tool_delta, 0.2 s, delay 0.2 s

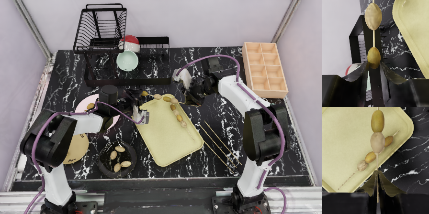R 94 829 538, -65 74 19, 28 0 96, 1. L -94 841 587, 76 35 55, -12 91 -40, 19. Camera 956, -1 85 53, 100 1 0

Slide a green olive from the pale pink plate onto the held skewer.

R506500502500503498499 L525498509500511502498
